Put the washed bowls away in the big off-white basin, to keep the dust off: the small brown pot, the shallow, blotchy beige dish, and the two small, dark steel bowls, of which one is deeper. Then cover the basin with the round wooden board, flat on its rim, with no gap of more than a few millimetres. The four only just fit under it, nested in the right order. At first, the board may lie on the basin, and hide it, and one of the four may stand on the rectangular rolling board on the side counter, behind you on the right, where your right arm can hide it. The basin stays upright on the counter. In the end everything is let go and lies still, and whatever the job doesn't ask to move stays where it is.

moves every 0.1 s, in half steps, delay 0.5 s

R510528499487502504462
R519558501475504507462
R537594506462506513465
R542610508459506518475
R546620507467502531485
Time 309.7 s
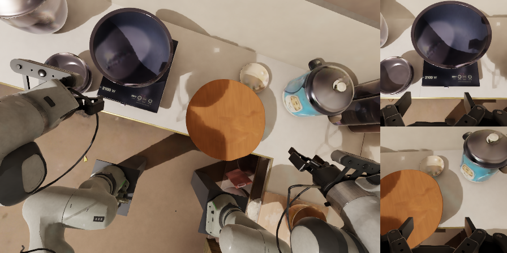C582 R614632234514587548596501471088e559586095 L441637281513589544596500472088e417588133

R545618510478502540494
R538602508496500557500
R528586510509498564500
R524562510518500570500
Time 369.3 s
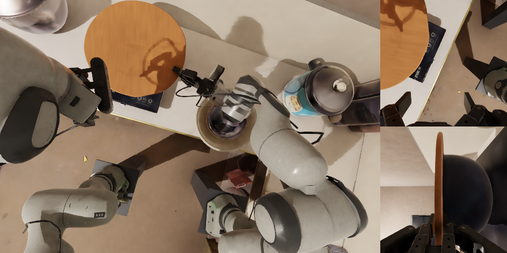C582 R507671316412500548500600500014e574582205 L445638273500600500515500401088e429571153

R546436472500498500490
R587450447501496502490
R619470431502494506490
R616474433504494505490
R605478433503492503490
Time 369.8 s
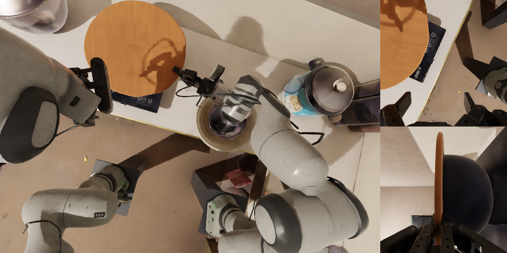C582 R507669316412500548500600500011e575581204 L445638273500600500515500401088e429571153

R605476433501494504490
R611478432501494504490
R611482432501494504490
R607486433504492505490
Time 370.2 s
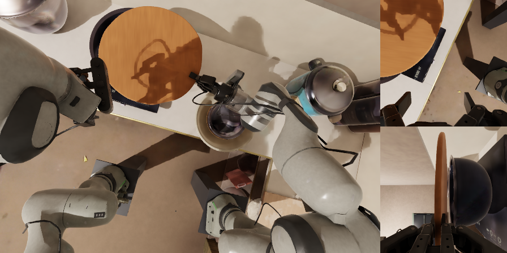C582 R528661304411500546500600500011e581573193 L445638273500600500515500401088e429571153

R610494434504492505490
R612506434501494504490
R608514435501494504490
R605526438503492503490
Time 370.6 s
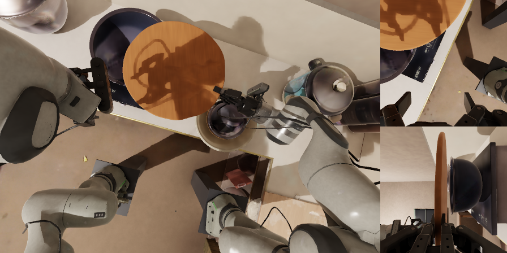C582 R551659290410500543500600500011e588570187 L445638273500600500515500401088e429571153

R603534438504492505490
R602546443504492505490
R599550441504494505490
R594554443501492504490
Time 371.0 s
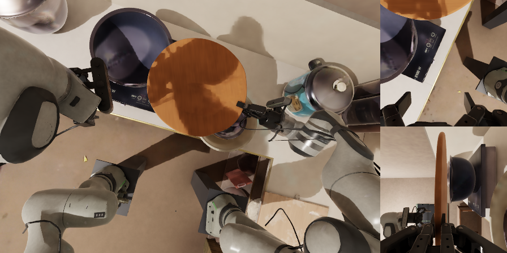C582 R572661278408499540499600500011e595572186 L445638273500600500515500401088e429571153

R589556447501492504490
R569542459503494503490
R554532470504496505490
R525506484
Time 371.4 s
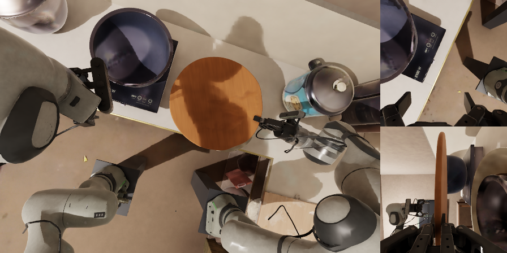C582 R594671265407498537498600501011e607579192 L445638273500600500515500401088e429571153

R507492496
R496486501
R498488501
R499492498
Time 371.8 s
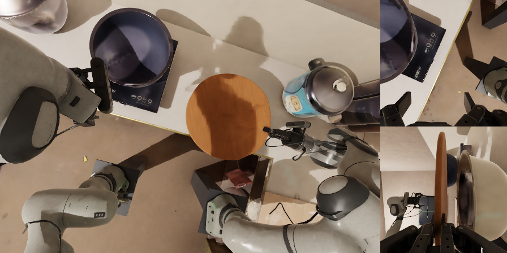C582 R612685254406497534497600501011e619591197 L445638273500600500515500401088e429571153

R501492498
R499492498
R500496500
hold
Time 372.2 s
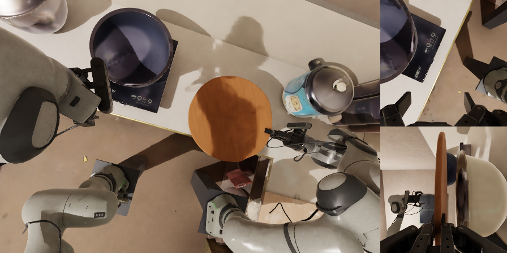C582 R613685254405497532497600501011e621593198 L445638273500600500515500401088e429571153

hold
hold
R500522500
R501546502
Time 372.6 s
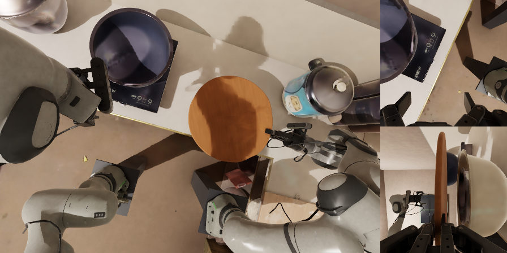C582 R613684253406495532496600502011e622594198 L445638273500600500515500401088e429571153

R501558502
R501546502
R502530501
R502528501
R500520500
R500510500
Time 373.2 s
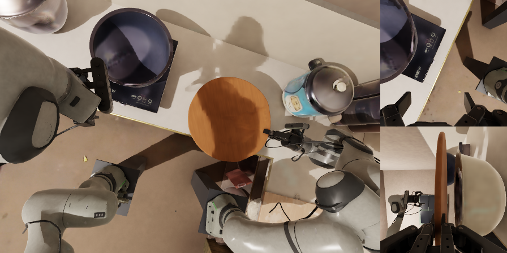C582 R613690253406495533495600501011e623596199 L445638273500600500515500401088e429571153

hold
hold
hold
hold
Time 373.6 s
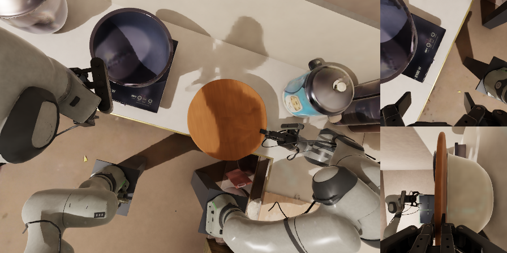C582 R613697253406495533495600501011e625601201 L445638273500600500515500401088e429571153

R500500500500500500531
R500500500500500500531
R502502499499500498530
R502506501499500496520
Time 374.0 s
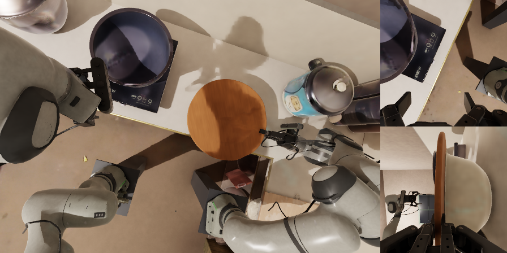C582 R613697254406495533496600502011e626602201 L445638273500600500515500401088e429571153

R525506493499500498511
R545504483
R577504471500500500540
R590504467500498500540
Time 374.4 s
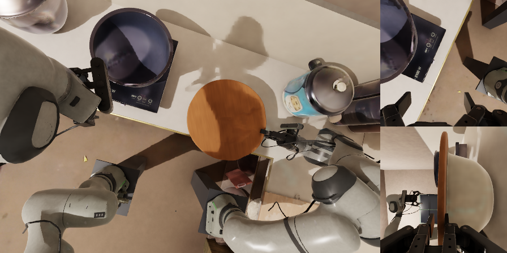C582 R613696253406494532495600502030e626602201 L445638273500600500515500401088e429571153

R578502473500498500540
R561504480500498500534
R526504490498498499525
R508504498499498498515
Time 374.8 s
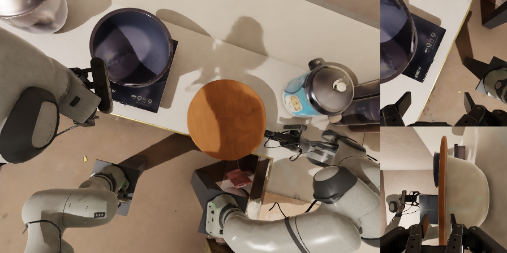C582 R621697251406495533496600502045e629604199 L445638273500600500515500401088e429571153

R496504501499498498507
R498504499
R499504498
R499504498
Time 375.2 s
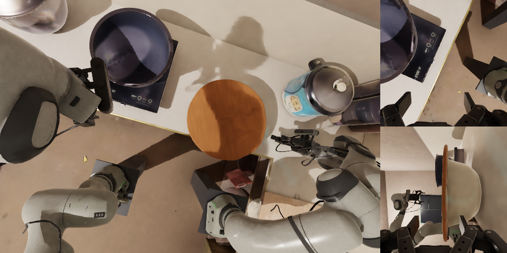C582 R635697246406495533495600501081e635609196 L445638273500600500515500401088e429571153

hold
hold
hold
hold
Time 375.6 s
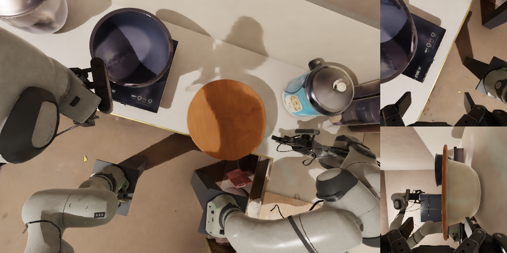C582 R634697246406495532496600501088e635610197 L445638273500600500515500401088e429571153

hold
hold
hold
hold
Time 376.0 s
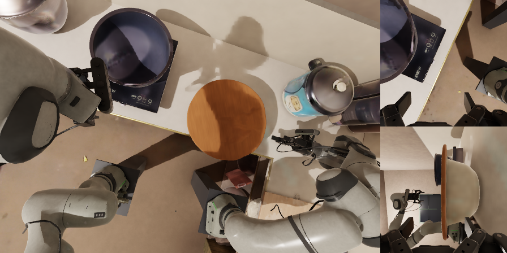C582 R634697246405496532496600501088e635610197 L445638273500600500515500401088e429571153

hold
hold
hold
hold
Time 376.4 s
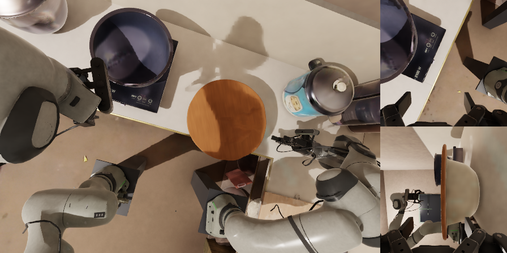C582 R634697246405496532496600501088e635610197 L445638273500600500515500401088e429571153

hold
hold
hold
hold
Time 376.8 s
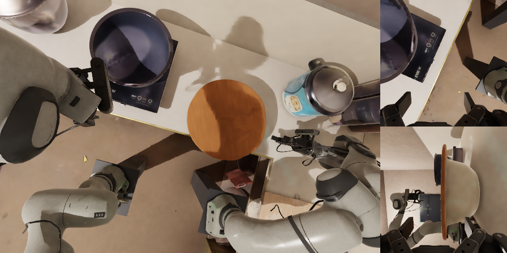C582 R634697246405496532496600501088e635610197 L445638273500600500515500401088e429571153

done
